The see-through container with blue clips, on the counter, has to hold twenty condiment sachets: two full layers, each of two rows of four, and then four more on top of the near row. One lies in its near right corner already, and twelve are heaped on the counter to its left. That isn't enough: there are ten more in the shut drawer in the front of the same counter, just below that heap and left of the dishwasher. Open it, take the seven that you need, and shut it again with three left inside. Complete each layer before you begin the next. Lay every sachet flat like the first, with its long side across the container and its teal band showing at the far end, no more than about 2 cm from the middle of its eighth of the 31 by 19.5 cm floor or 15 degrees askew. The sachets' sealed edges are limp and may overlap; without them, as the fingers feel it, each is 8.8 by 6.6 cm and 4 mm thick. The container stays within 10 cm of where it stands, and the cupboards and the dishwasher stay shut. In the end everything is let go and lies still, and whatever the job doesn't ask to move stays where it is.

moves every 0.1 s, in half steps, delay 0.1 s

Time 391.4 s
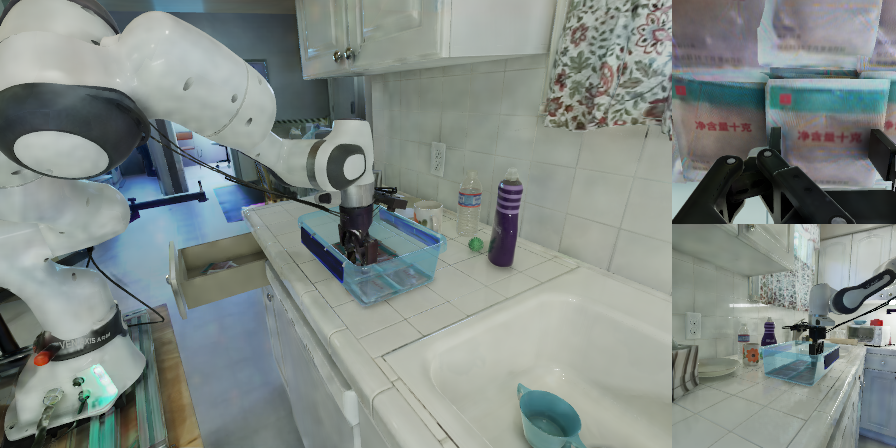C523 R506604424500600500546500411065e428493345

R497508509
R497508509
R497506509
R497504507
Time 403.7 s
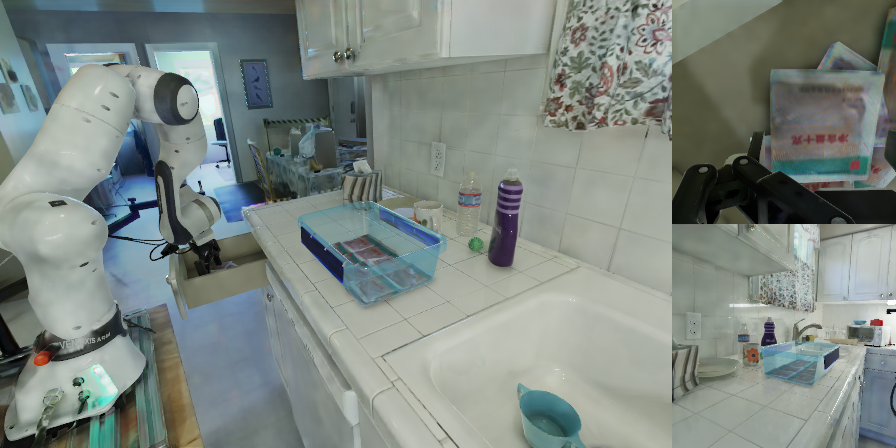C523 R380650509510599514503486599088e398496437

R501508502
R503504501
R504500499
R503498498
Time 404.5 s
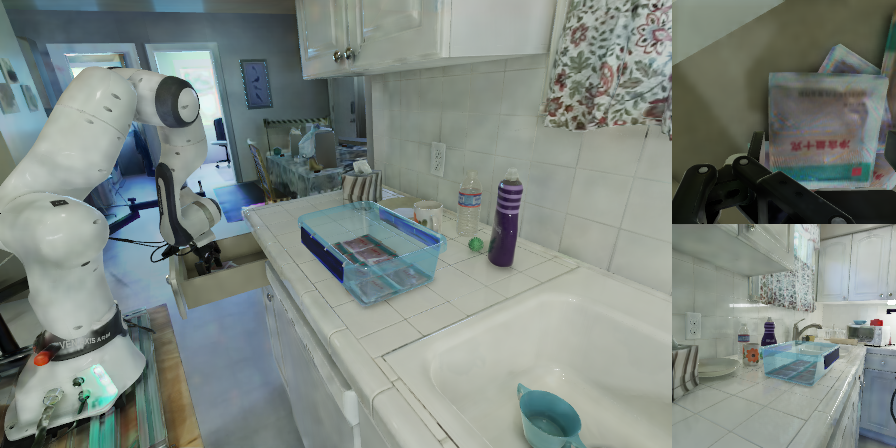C523 R380651509511599513503486599088e398497438

R499496498
R499496498
R499496498
R498502501501498502500
R498506504502496503500
R498506504
R498506504
R498506504501496504468
R498506504501496504468
R498506504501496504470
R498506504501498504480
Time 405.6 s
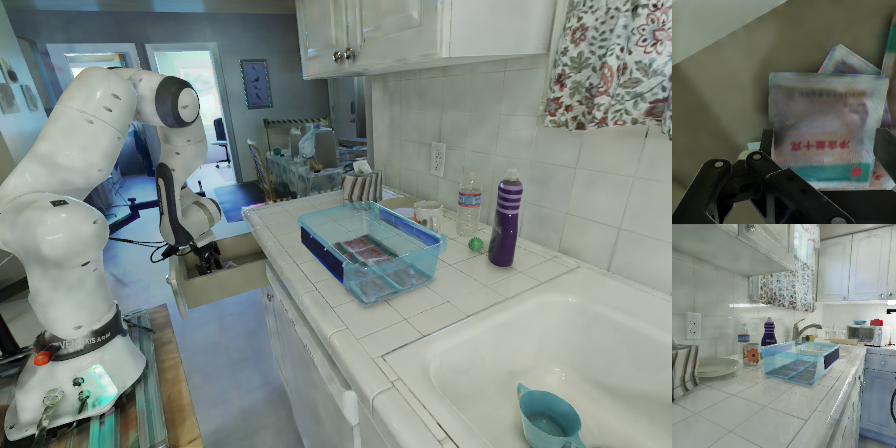C523 R380651509511599513502486599071e398497438

R499506503499498503490
R498506501
R498504501
hold
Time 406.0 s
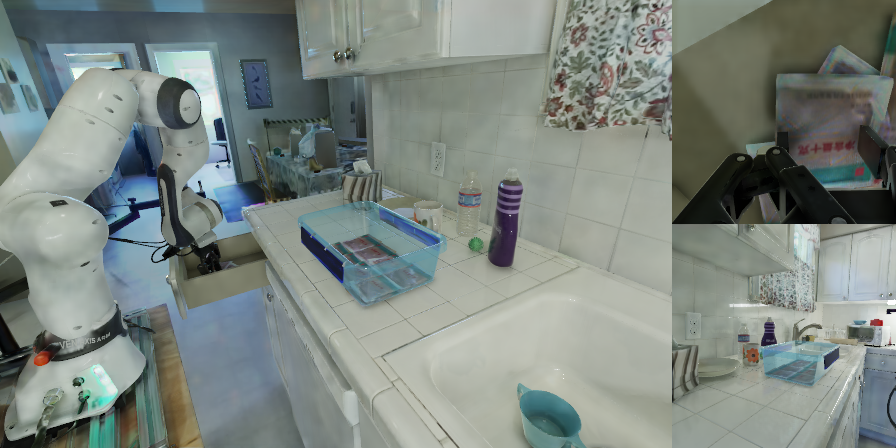C523 R380652510509599514501486599056e398498439

hold
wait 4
R499484496
R501468494
R506426488
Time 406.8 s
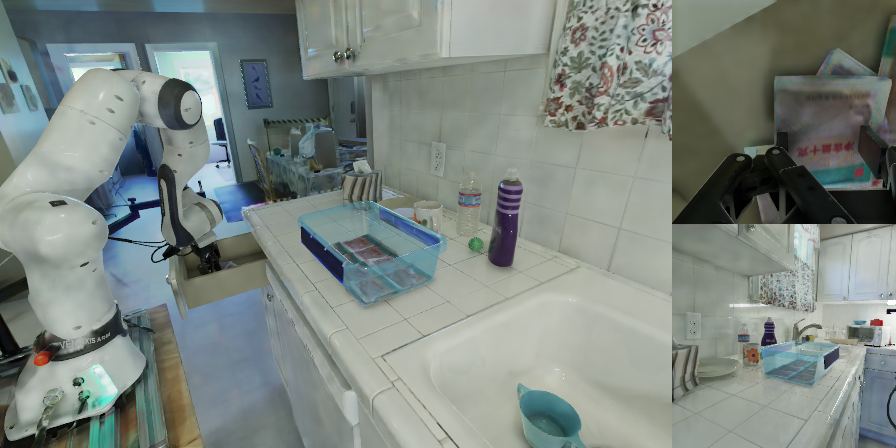C523 R379652510508599514500486599056e399497438

R514386481
R529348472
R543328460497498492500
R541366454496498491500
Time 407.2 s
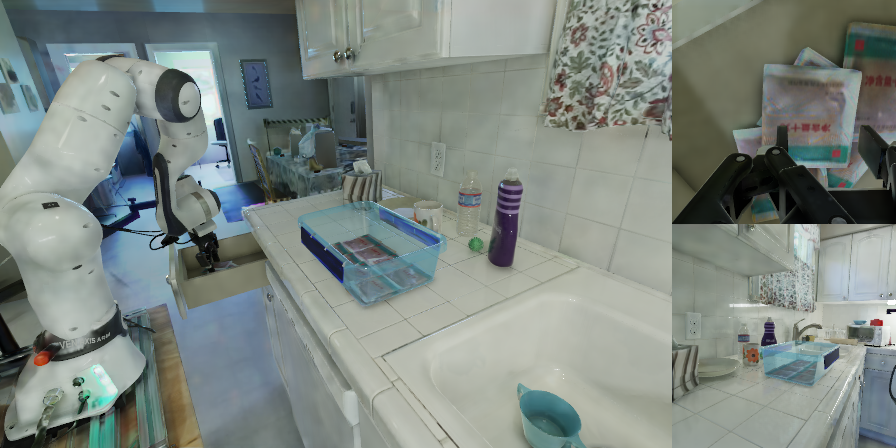C523 R379640513505599515501485599056e401492432

R550372446496494491500
R558374443493492493500
R567362446491490494500
R580352447492490491500e414406375
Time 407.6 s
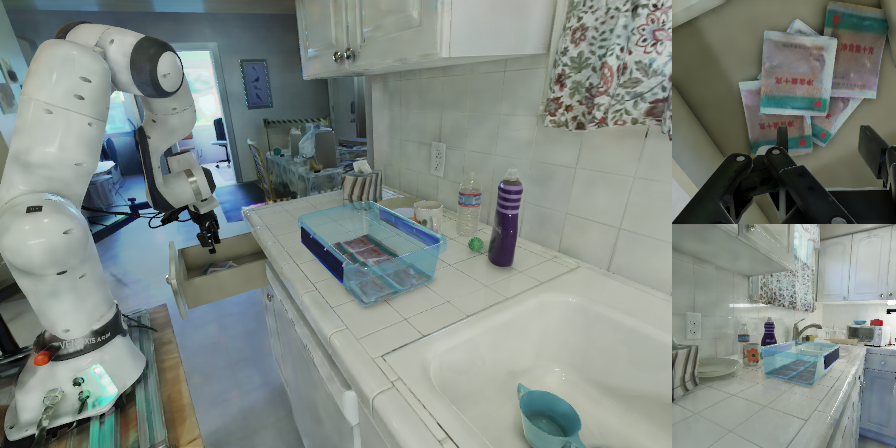C523 R385621511504599514497486599056e400479418

R582352446493488490500e388412380
R578354444492488488500
R563380444492490488500
R551406448494494487500
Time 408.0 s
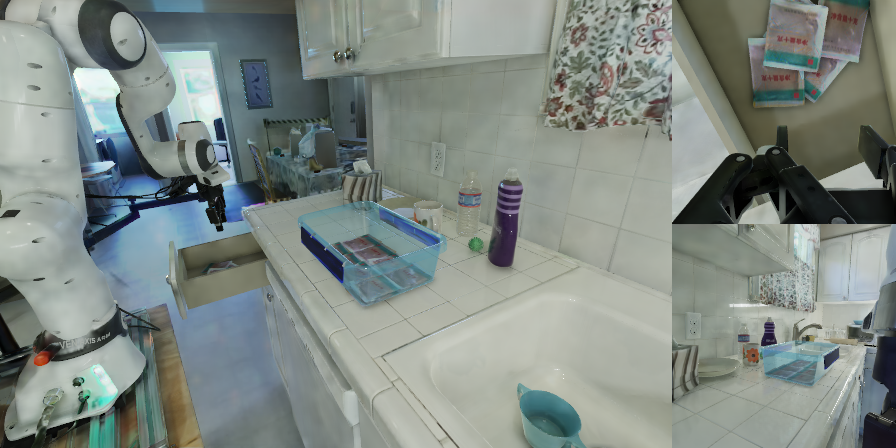C523 R396600509502599513491487599056e392470405

R531444454494498487500
R517472461495500489500
R509488467495502493500
R505494472497502495500
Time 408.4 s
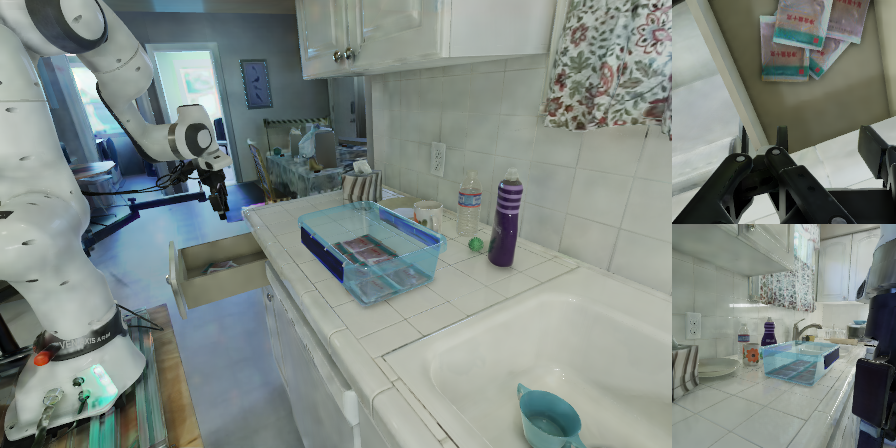C523 R400592506505599512487489599056e382466398

R507494475497502495500
R507492478497504495500
R505492482497504495500
R503492486
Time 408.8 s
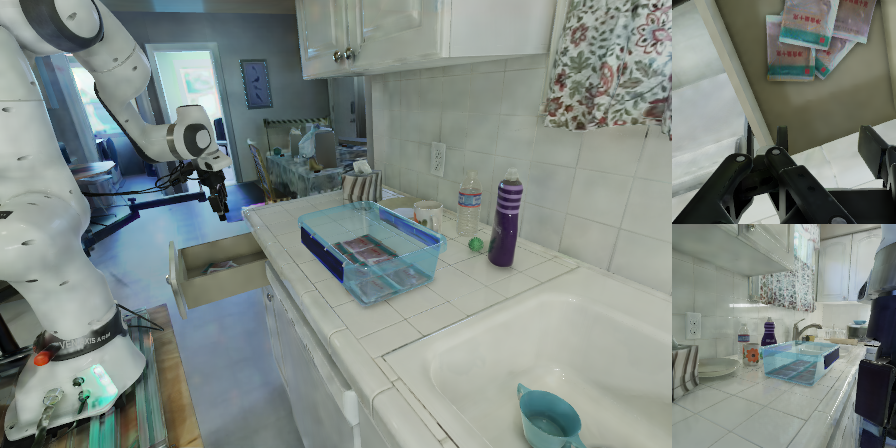C523 R400592504505599511488490599056e381465398

R502494492
R501498497
hold
hold
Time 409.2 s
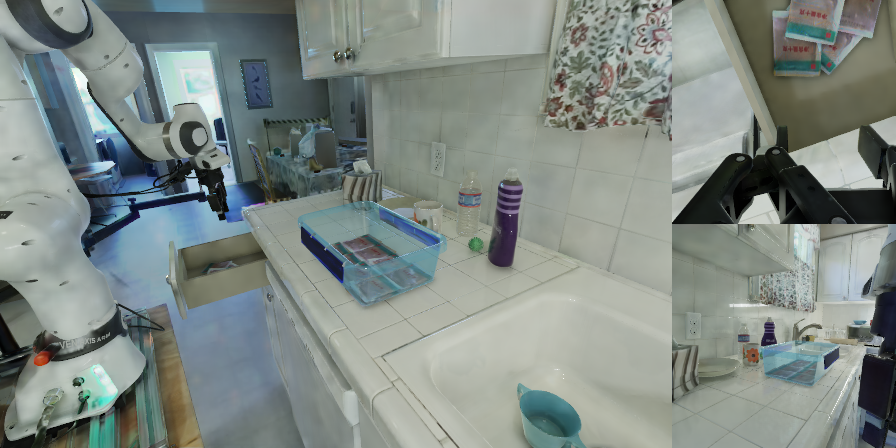C523 R401591502508599510488491599056e378465396

R498502504
R498502504
R498502504
R498502504
R498502504
R498502504
R498502504
R498502504
R499500503
R501500504
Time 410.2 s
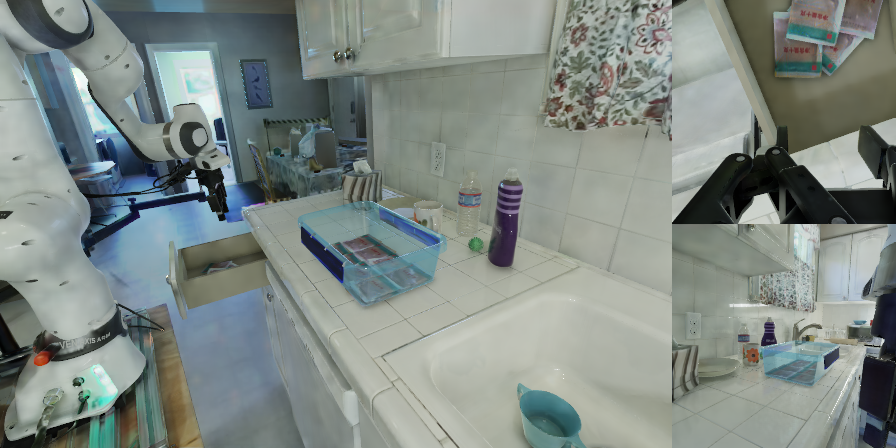C523 R401591502507599509488491599056e378465397

R501498504
R501498504
R502498503
hold
hold
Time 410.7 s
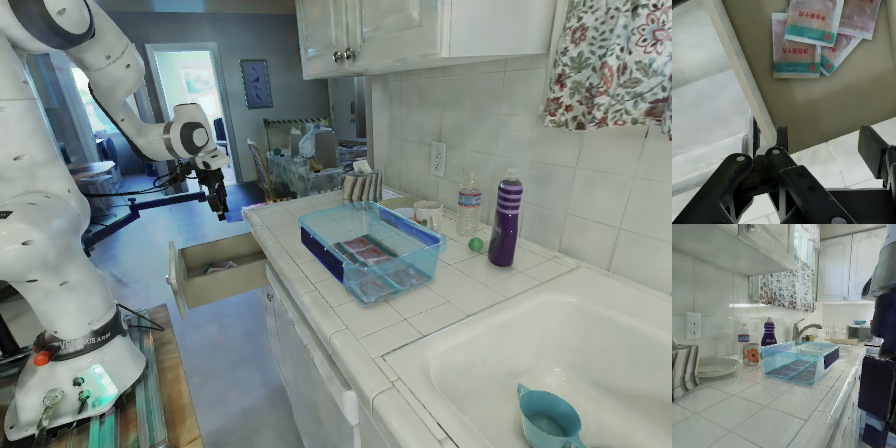C523 R401591503507599510489491599056e378465397

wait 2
R494514502502500499532
R486526505502502499532
R474552511503504501529
R459572518506506501520
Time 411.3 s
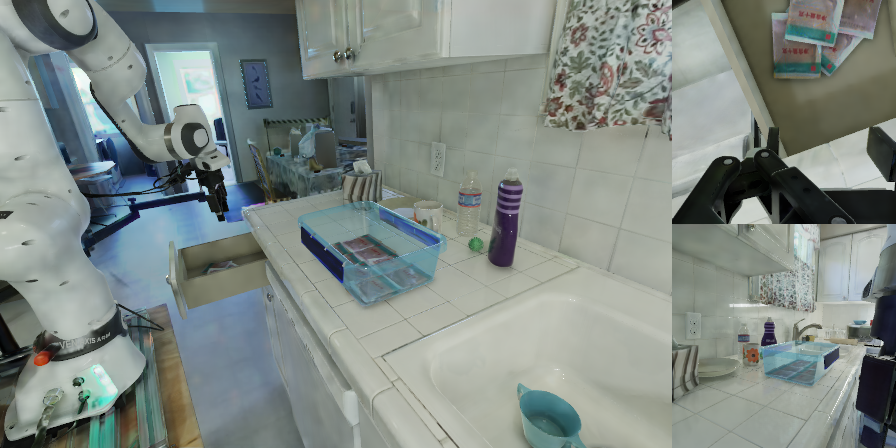C523 R400592503507599509490491599072e380465398

R452582521507506503511
R449592521505506504500
R446594520505506504500
R445594523505508504500
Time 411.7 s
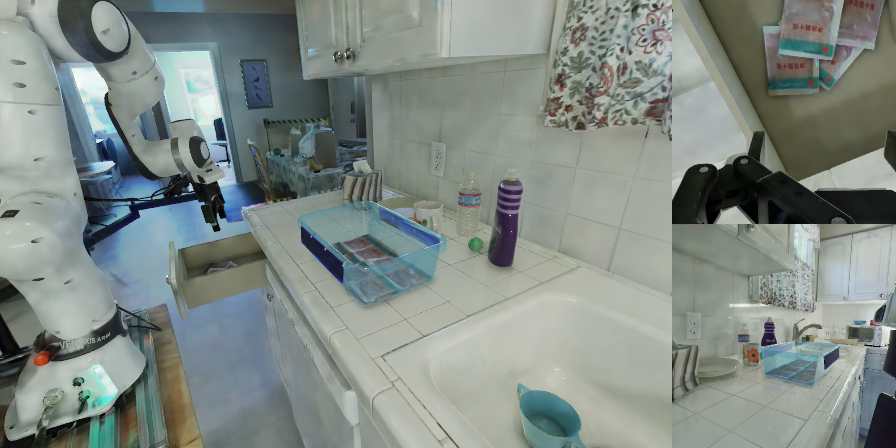C523 R395603505509599510494490599087e389469404

R458568524505506504500
R459566526505506504500
R459568528507506503500
R453576530508506502500
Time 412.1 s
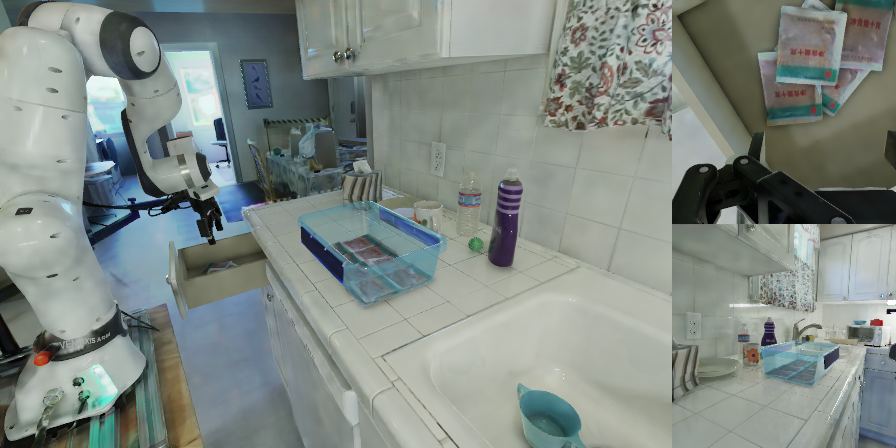C523 R389614507508599511498489599087e396474412

R460560523507504503500
R460566523505504504500
R461570525507504503500
R458582527507506503500
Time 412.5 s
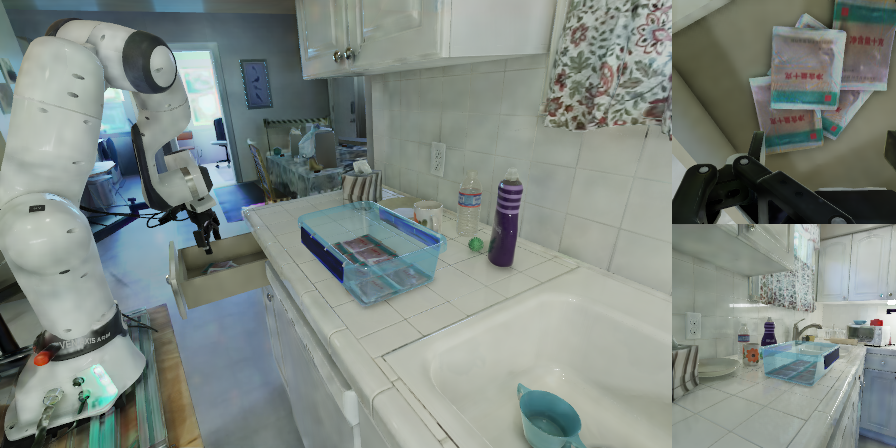C523 R384624509508599512502488599087e398480420

R463564521507504503500
R469572514
R479572512
R482572510
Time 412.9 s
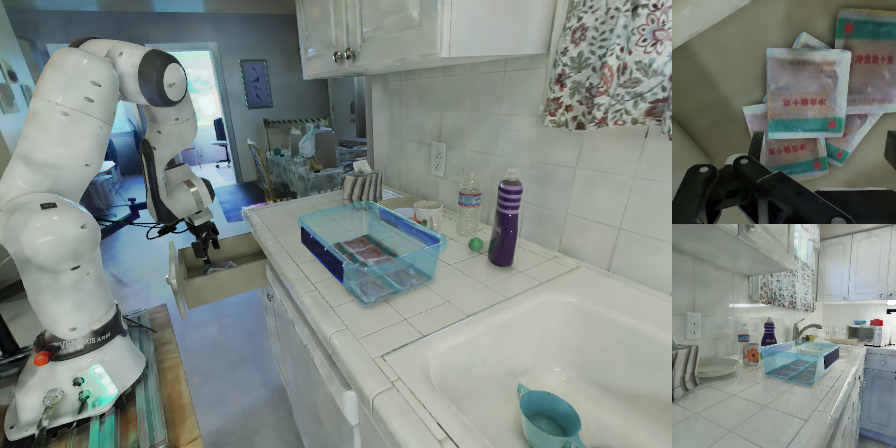C523 R380634510508599513505486599087e398486428

R481568508
R481548508
R482538510
R485532510
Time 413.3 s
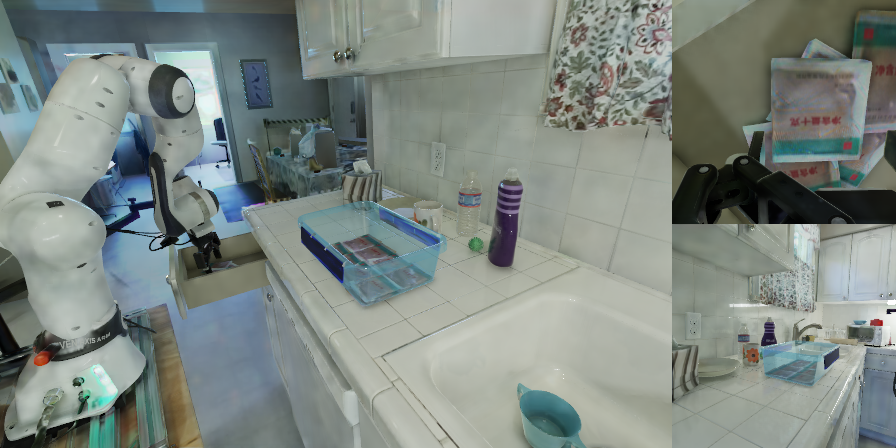C523 R380644510508599513506486599087e398492434

R488528511
R488526508
R487524506
R486524507e482516520
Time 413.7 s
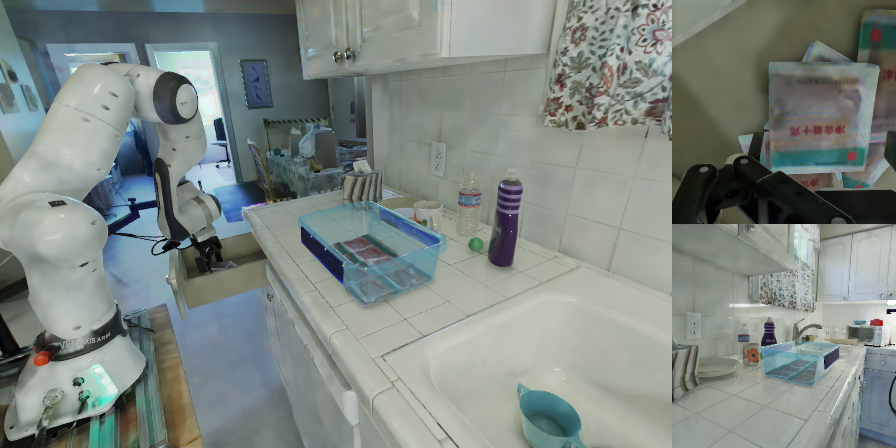C523 R380648511509599513506486599087e398495437

R485522506e481514518
R485522506
R483516504
R485508503
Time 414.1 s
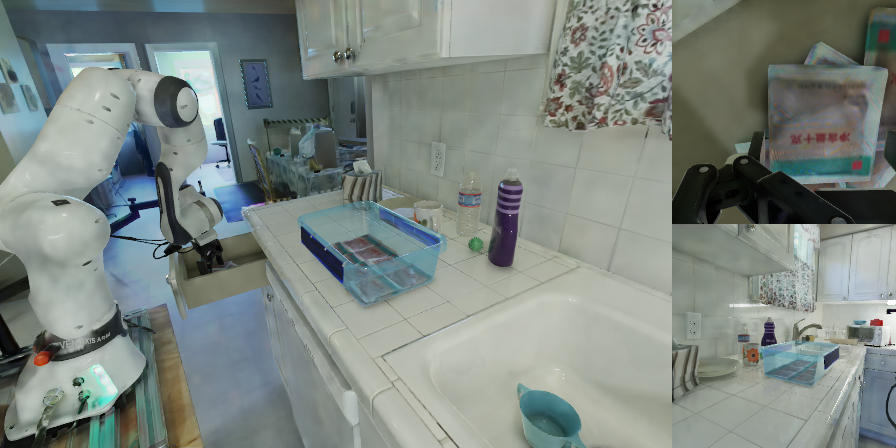C523 R380651512509599514506486599087e397497439

R485504503
R487500502
R487500502
R486500500
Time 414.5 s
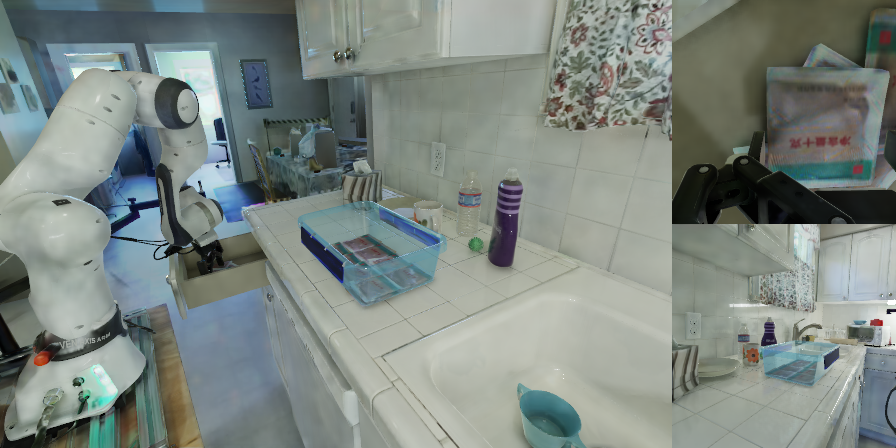C523 R380652512508599514506486599087e396498440

R487500499
R491500497
R495500496
hold
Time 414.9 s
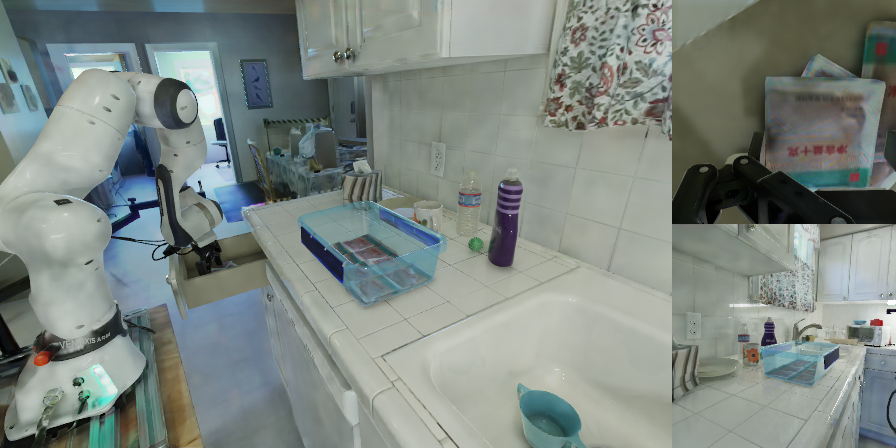C523 R378652513507599515505484599087e396498440

hold
R502500496
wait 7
R503500501498500497500
R503504501495498496500
R503504501
R503504501
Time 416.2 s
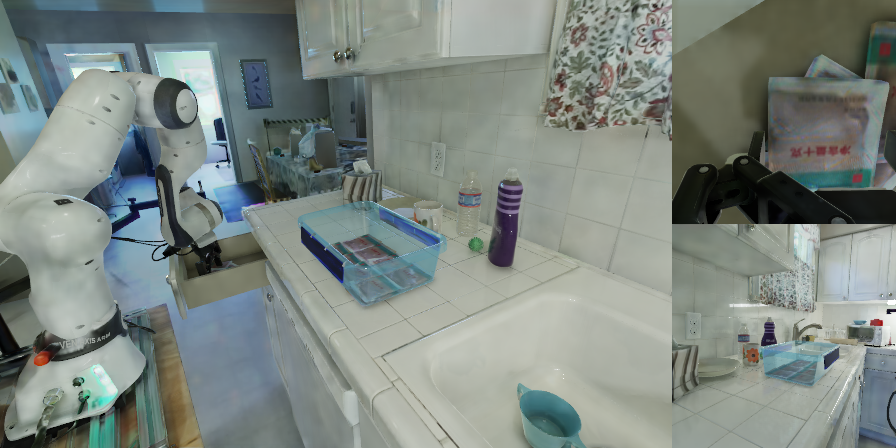C523 R378652512507599515505485599087e396498440

R501502502496498498468
R501502502496498498468
R499502503499500498471
R499502506499500498481
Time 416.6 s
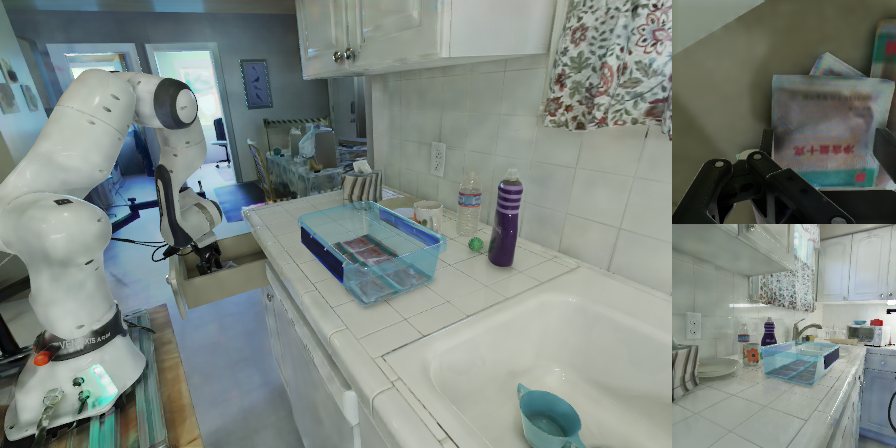C523 R379653512509599514504486599070e395498440

R501502504500500500490
R501504502
R500506500
R500506500
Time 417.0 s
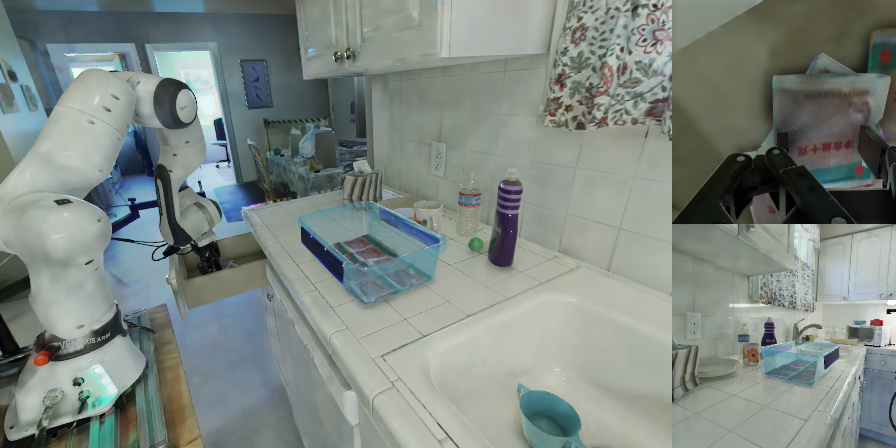C523 R378652512509599514503486599056e395498440

R500504500
R500504500
R500504500
R500504500
R502494499
R502484499
R504452495
R506422491
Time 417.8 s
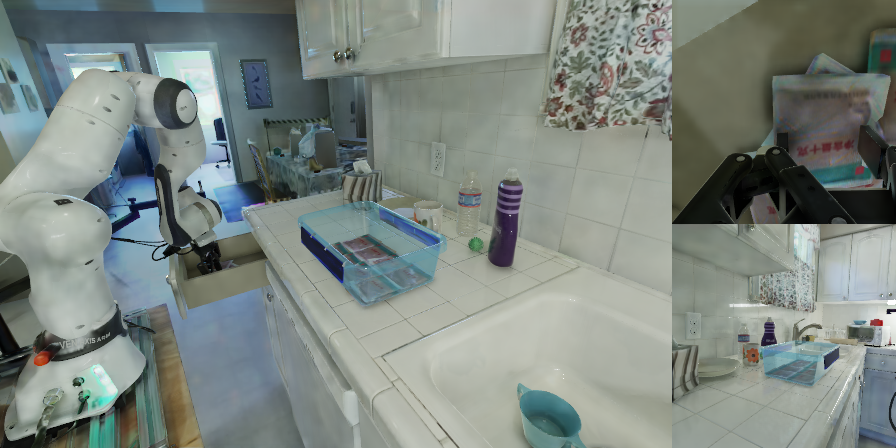C523 R378652512508599514504486599056e396498440

R508392487
R511370478
R511382470
R511402466
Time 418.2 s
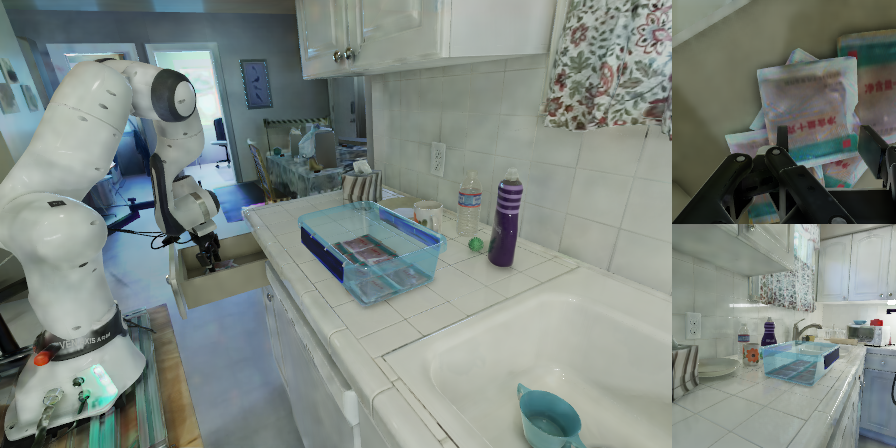C523 R379642514506599514504486599056e397493435

R508434465
R506458469
R506472474
R505478479
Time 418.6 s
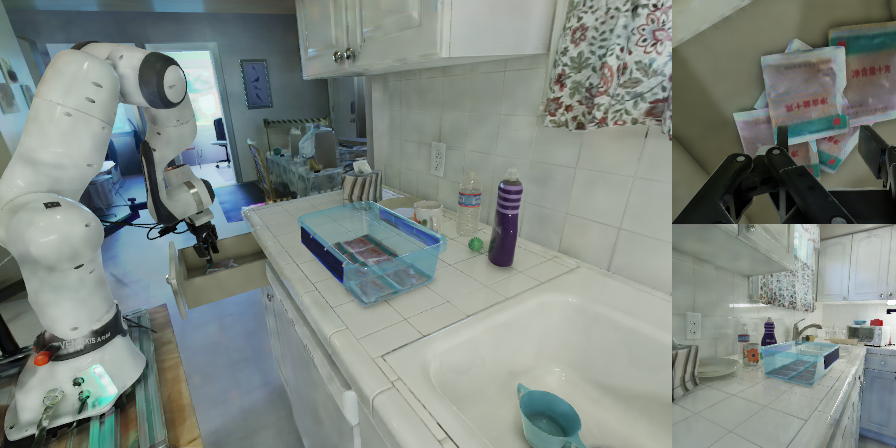C523 R379634513507599514504486599056e397486429

R505478482
R504480485
R503482491
R503488493
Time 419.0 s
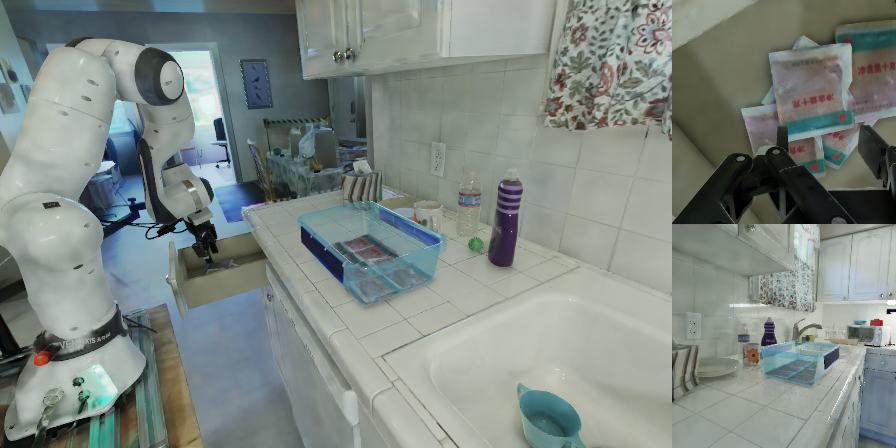C523 R380632510508599514503486599056e396485428

R502496499
hold
R499504503
R498506504
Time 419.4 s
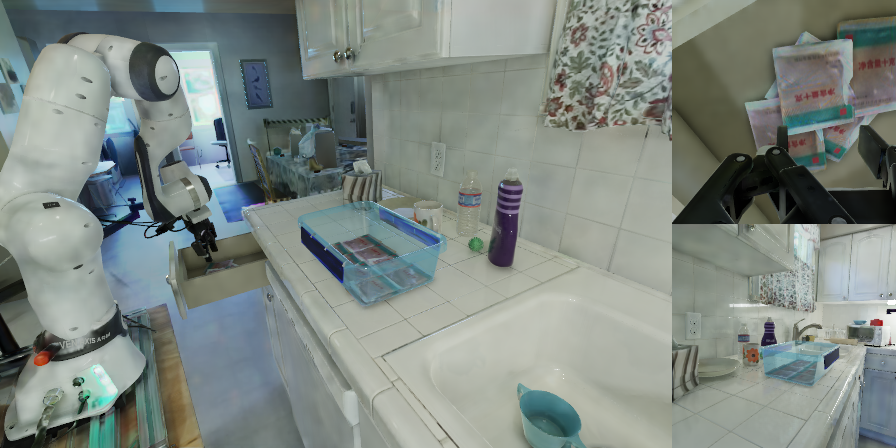C523 R380631510509599514503486599056e395483426

R498506504
R498506504
R498506504
R498506504
R498506504
R498504504
R499504506
R499502506
R500500507
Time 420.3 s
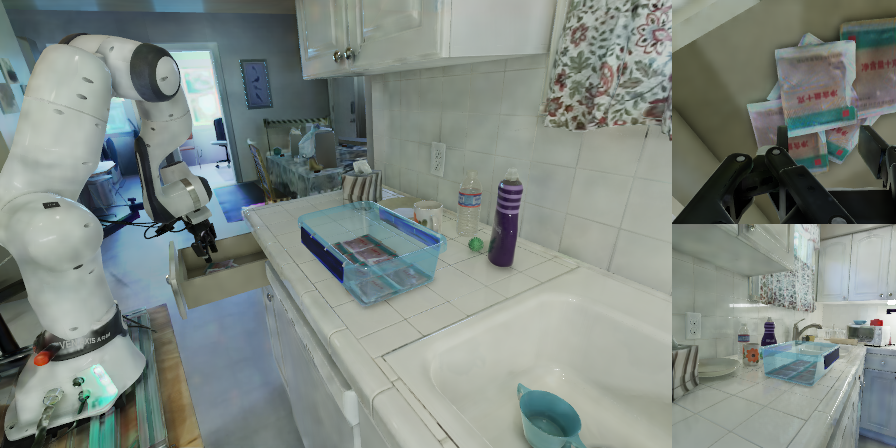C523 R380631509509599513503486599056e395483426

R500500507
R501500504
hold
hold
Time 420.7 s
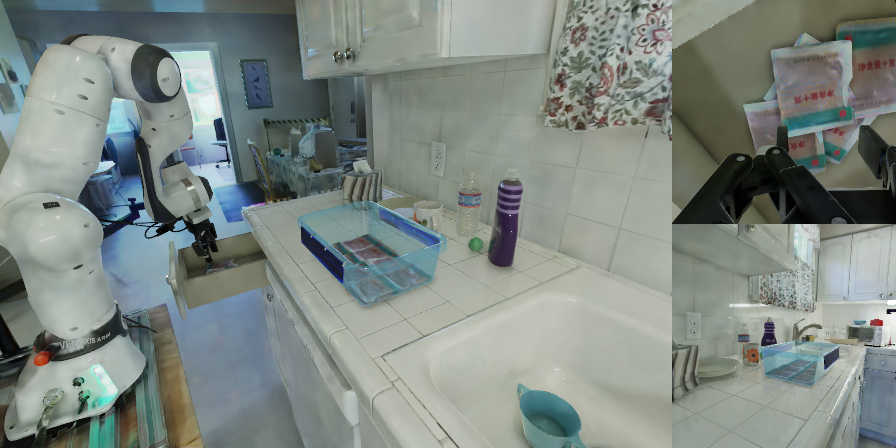C523 R380631510509599514503486599056e396484427

hold
R498514504496496498532
R494528509492492498532
R490554517485486496529
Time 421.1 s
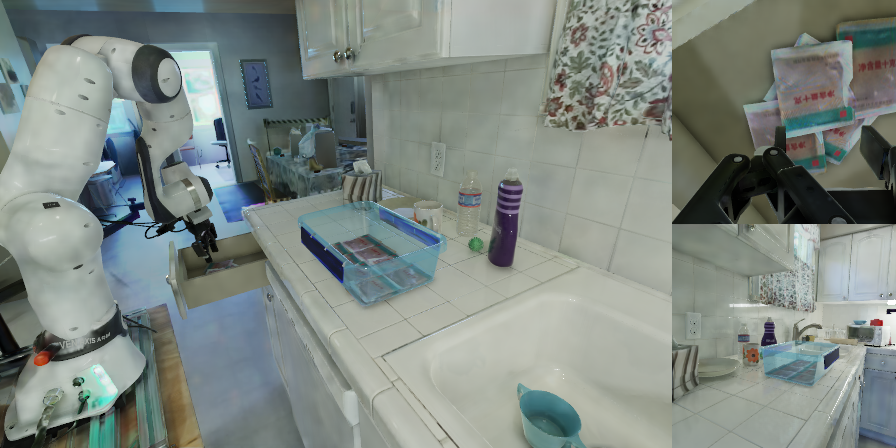C523 R380632510509599513503487599063e396485428

R484570523481480496520
R481574525481478496511
R481568525482480498500
R488558521487486499500
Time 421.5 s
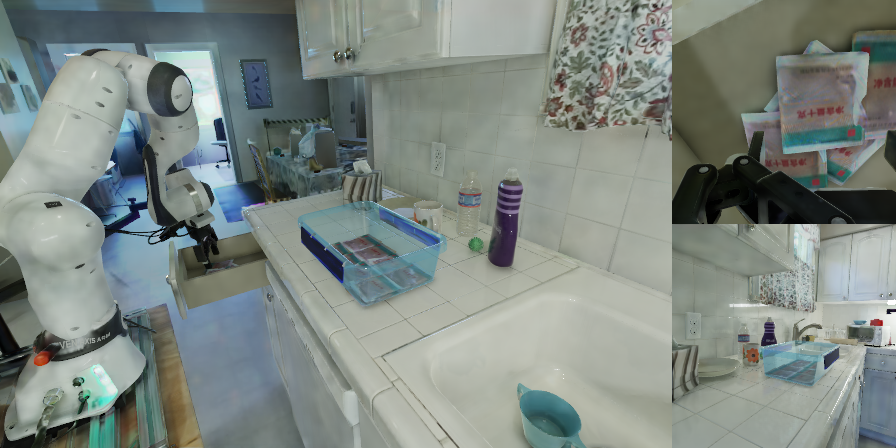C523 R378640512510599506496495600087e398491433

R494548516493490500500
R498538511494492499500
R503532508496492498500
R507526507498492497500
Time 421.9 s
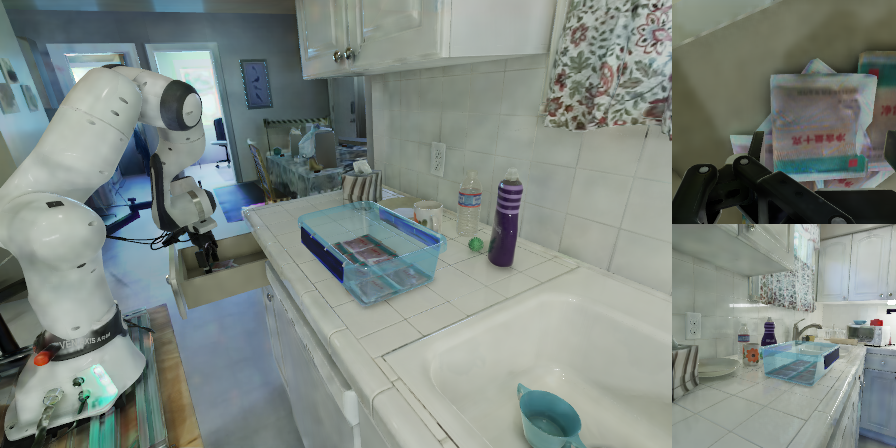C523 R376647514509600502493498600087e399498438

R509524506498492497500
R509522506498492497500
R509522506498492497500
R508518504499492496500
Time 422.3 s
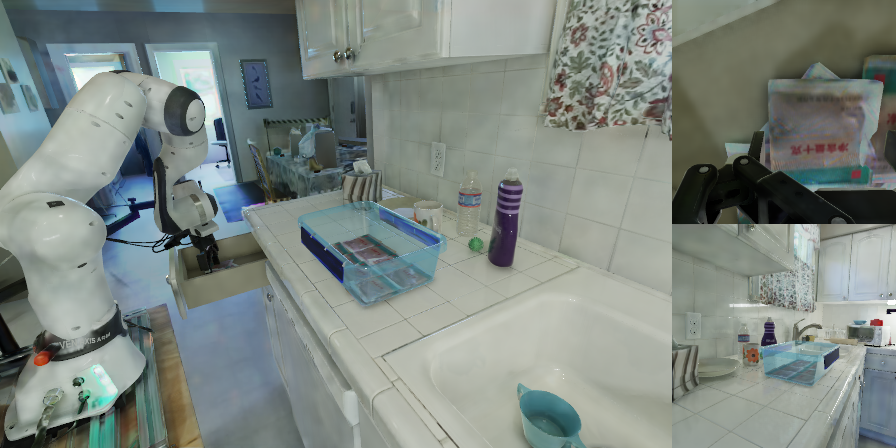C523 R377651514508600501493500600087e400500440

R508512504499492496500
R507508503499492496500
R508504504501492494500
R509502503501494494500
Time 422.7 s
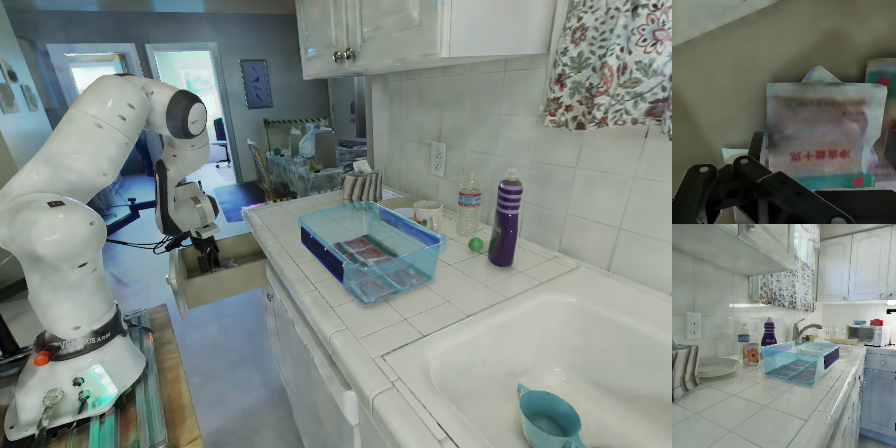C523 R376652514508600501492500600087e400502441

R509502503501494494500
R507500503499494496500
R506500501
hold
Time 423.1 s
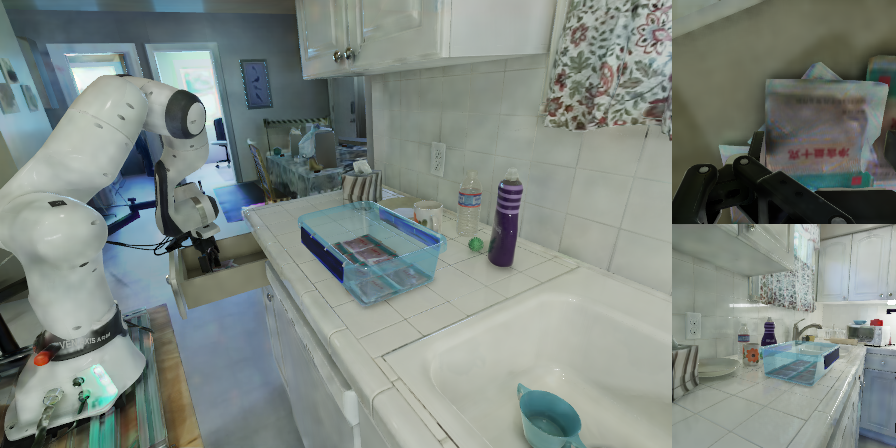C523 R377653515510600501490500600087e399502441

hold
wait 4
R499488498
R499478498
R494462499500500500460
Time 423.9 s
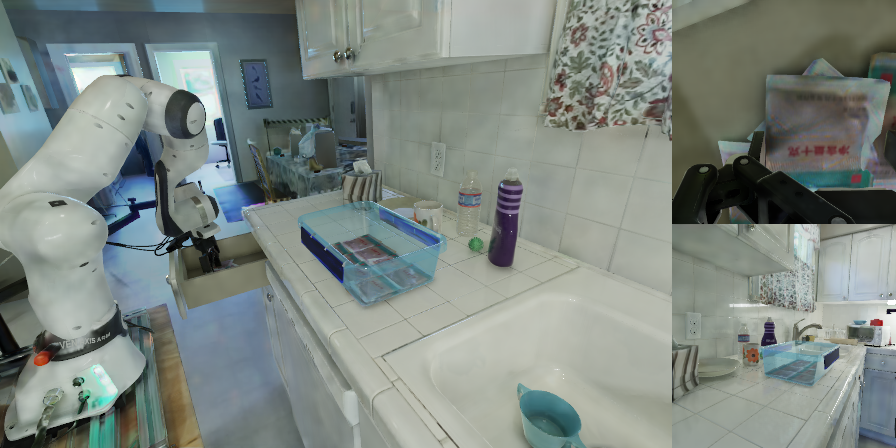C523 R378653515510599501489500599087e399502441

R489448498500502500460
R482452495498502501460
R478460489498504501460
R481482484497504502460
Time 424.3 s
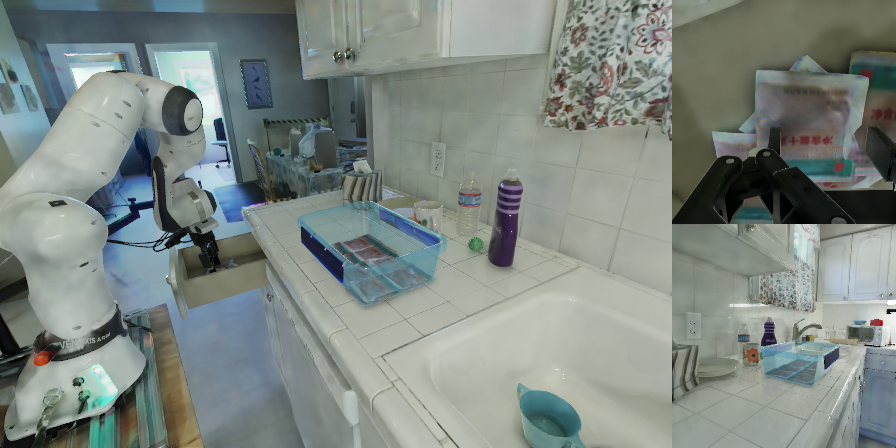C523 R377648517512599502488499599061e398500440

R488498479498504504460
R491508480496506505463
R492506481498506504472
R493512483498506504482
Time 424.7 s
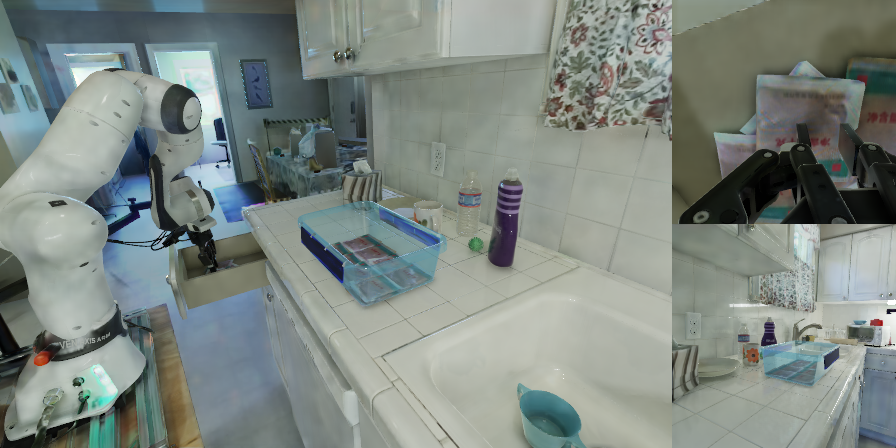C523 R376648517512599502487500599023e397499440

R493516486498506504491
R491520487498506504500
R490518490499506503500
R491512494501506504500
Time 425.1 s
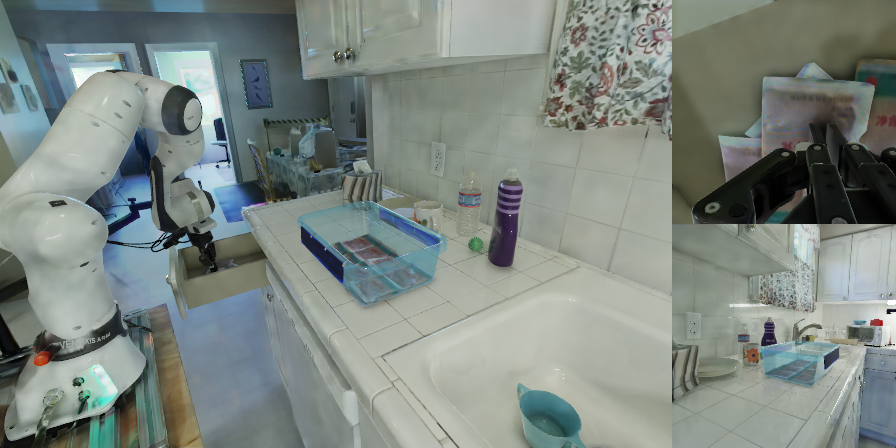C523 R376649515512599500488501599009e397500441

R491508497501506504500
R493504500502504503500
R493504500502504503500
R493504500502504503500
R493504500502504503500
